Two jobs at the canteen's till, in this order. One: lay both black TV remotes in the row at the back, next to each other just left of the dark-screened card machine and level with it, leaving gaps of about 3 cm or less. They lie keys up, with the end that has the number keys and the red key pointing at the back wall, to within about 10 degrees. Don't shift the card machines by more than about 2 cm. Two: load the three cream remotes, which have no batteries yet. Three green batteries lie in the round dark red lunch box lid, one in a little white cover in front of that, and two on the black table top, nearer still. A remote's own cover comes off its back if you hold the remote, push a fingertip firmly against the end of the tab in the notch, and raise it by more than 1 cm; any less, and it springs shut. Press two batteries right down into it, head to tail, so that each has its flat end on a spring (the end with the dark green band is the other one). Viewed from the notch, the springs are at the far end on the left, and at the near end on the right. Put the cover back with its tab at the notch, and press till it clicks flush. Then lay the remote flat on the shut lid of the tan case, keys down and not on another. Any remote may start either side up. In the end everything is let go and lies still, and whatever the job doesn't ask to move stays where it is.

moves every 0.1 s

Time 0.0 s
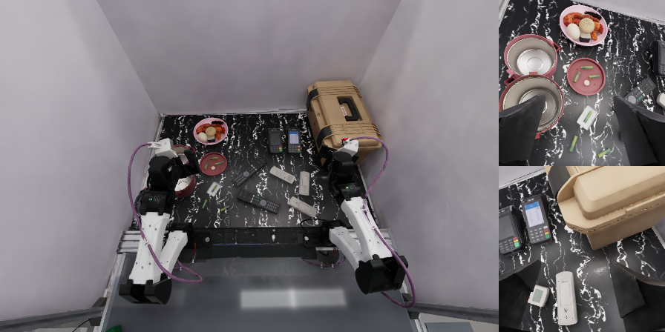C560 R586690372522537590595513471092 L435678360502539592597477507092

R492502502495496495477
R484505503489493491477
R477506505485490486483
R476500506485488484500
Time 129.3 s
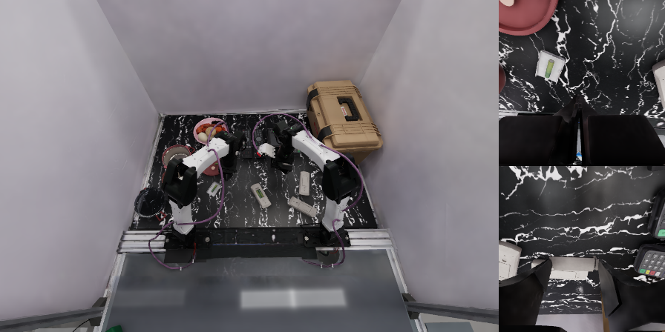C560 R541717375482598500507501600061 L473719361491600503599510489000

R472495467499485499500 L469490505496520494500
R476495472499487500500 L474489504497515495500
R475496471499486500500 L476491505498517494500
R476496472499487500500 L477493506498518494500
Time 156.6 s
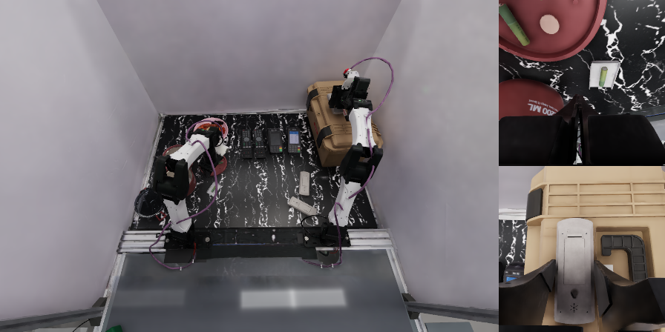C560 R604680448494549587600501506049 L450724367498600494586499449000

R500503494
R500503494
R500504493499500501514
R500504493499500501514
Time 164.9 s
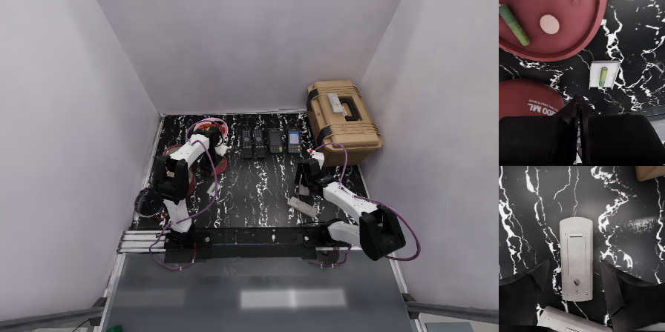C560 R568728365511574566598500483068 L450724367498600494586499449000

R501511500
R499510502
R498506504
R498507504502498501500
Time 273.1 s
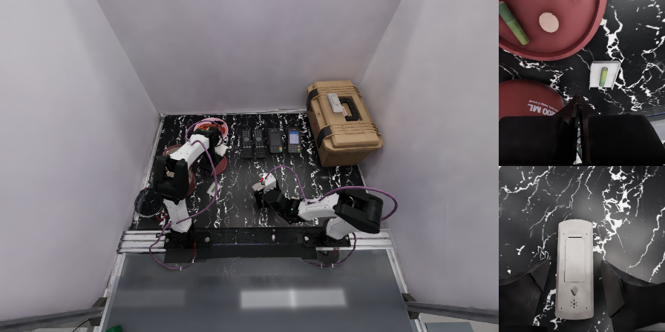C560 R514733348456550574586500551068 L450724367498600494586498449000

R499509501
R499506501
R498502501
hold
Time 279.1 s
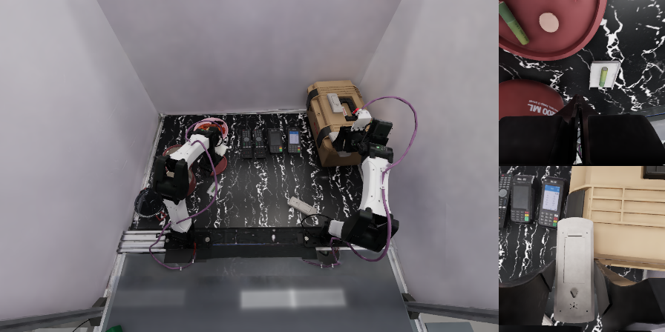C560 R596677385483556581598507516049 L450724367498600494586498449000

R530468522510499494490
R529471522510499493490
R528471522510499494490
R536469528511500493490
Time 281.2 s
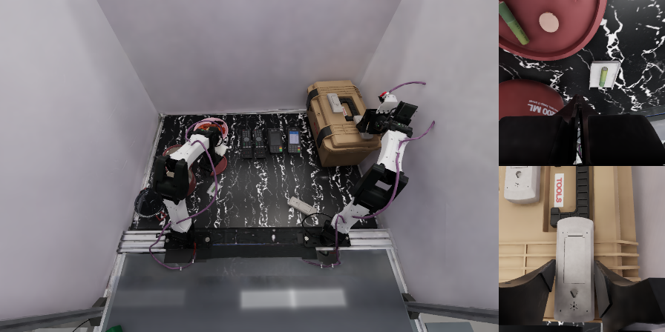C560 R628679409491553584600506506049 L450724367498600494586498449000

R507494504506500494490
R506496503505499494490
R506498502505500495490
R505499501504500495490
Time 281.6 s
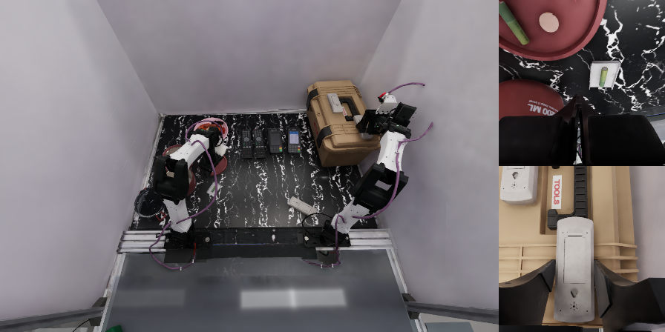C560 R628680411492551586600504507049 L450724367498600494586498449000

R505501500504500495490
R503503498502500496490
R502503496501500497490
R502503494
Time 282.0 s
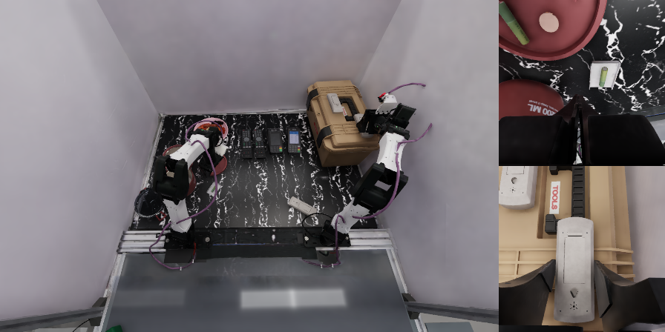C560 R629680412493548588600502507049 L450724367498600494586498449000

R501504494499500498514
R501504494499500498514
R501504493499500498513
R502500494
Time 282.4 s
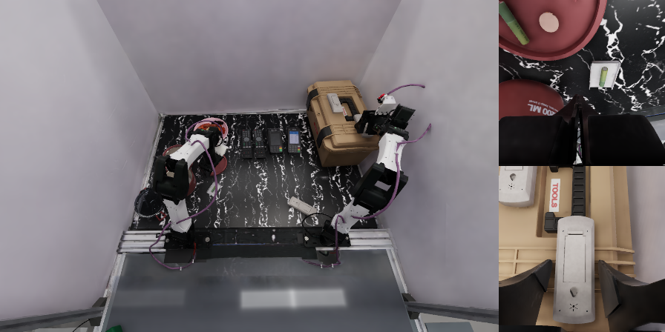C560 R629681412492548587600502508061 L450724367498600494586498449000

R502499495
R501499496
R500499497
R500499498
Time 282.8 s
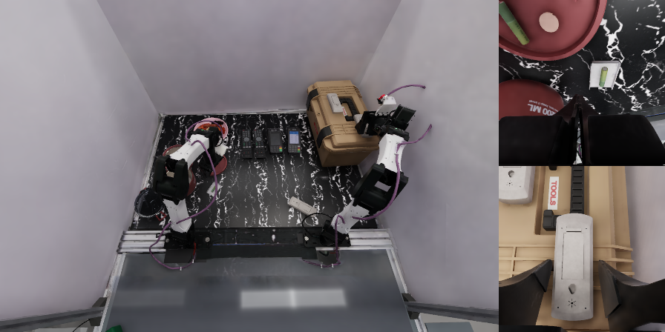C560 R629681411493548587600500508061 L450724367498600494586498449000

R500499498
hold
hold
hold
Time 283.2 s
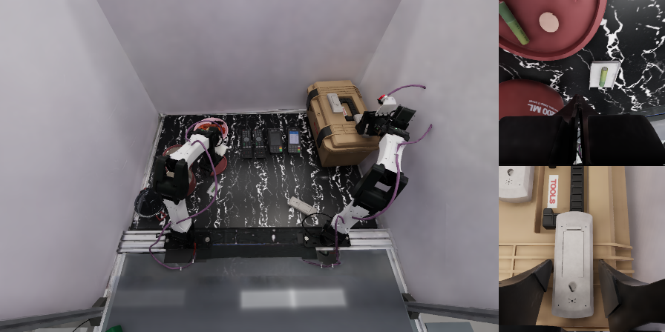C560 R629681410493549587600500507061 L450724367498600494586498449000

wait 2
R499489500
R499479501
R499469501
R501459503
R502457505503500499500
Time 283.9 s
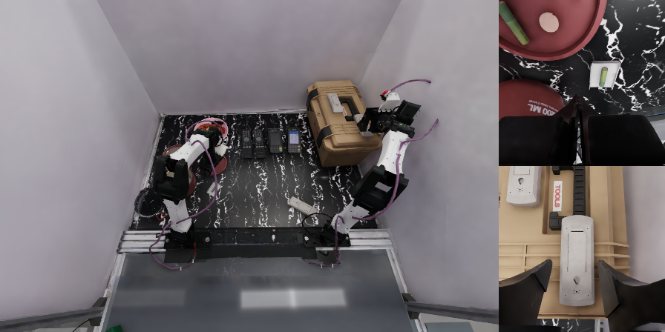C560 R629676409493550586600501507061 L450724367498600494586498449000

R502461506
R492476495499496499508
R482489484496493499508
R475498477494491498505
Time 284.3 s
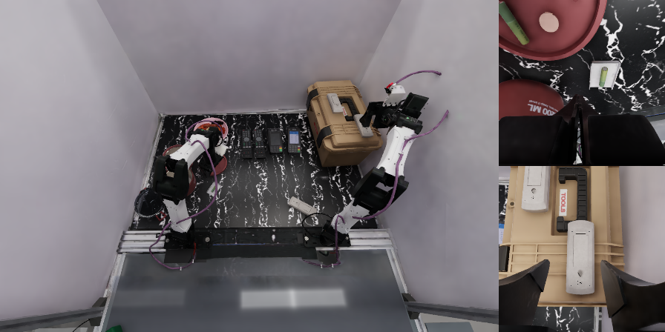C560 R627667406493552585600501508068 L450724367498600494586498449000

R468498472496489497500
R463498469498487495500
R461502468499486495500
R470501482500487496500
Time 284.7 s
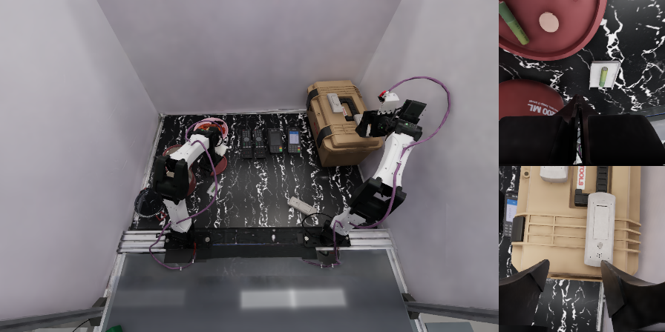C560 R620668394489558581599499514068 L450724367498600494586498449000

R471504485500487497500
R470508485500486497500
R465514478499485498500
R470506485501487498500
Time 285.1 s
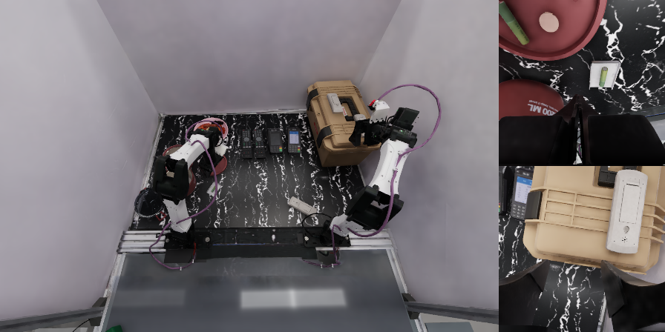C560 R612673386484562576597498523068 L450724367498600494586498449000

R471502485502487498500
R470505484502486497500
R465514478500485498500
R471509485500487499500
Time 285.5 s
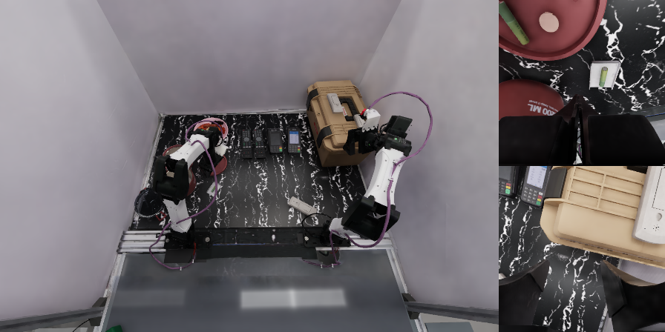C560 R605677379479565573595496531068 L450724367498600494586498449000

R471507486501487499500
R471509485501486499500
R466516479500485499500
R472510485501487500500
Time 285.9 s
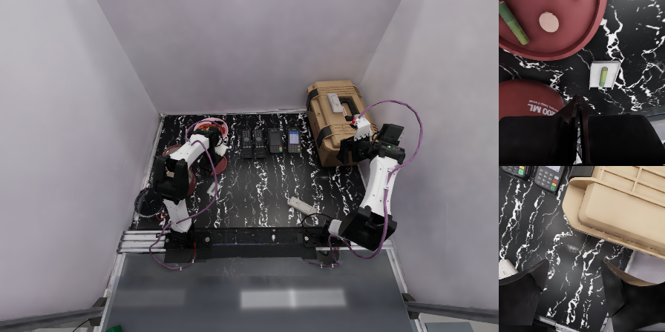C560 R598682371474567569592496539068 L450724367498600494586498449000

R473508485502487499500
R472511485501486500500
R466518479499485500500
R472512486500487501500
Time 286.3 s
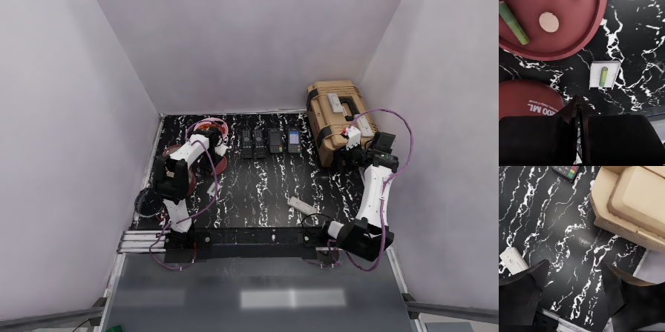C560 R591686364469570565588495548068 L450724367498600494586498449000

R473511485501487501500
R473513484501487501500
R467520479499485501500
R473513485500488501500
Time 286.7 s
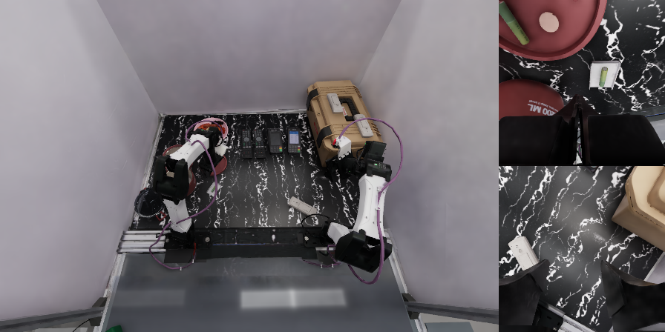C560 R584692356463571560583495556068 L450724367498600494586498449000

R474512486501488501500
R475515485500488501500
R470522479499486501500
R476514486500489501500
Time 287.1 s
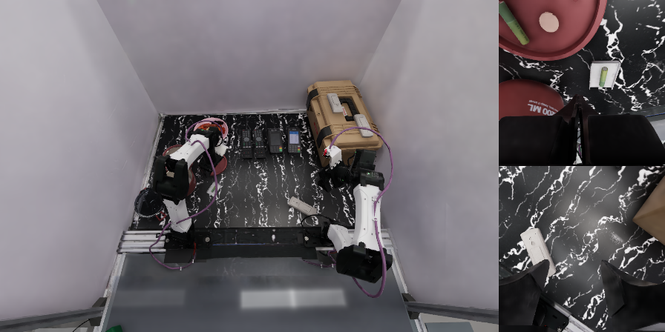C560 R577697349458573554577496564068 L450724367498600494586498449000

R478515486500489501500
R478518486500489501500
R473525480499487501500
R479517488500490500500
